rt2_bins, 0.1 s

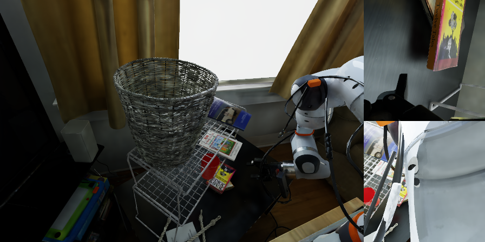R 449 -131 79, 57 66 -48, 32 36 87, 90. Camera 24 455 868, 73 -31 -61, -35 -94 5

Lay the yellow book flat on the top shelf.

0 128 128 128 128 128 128 1
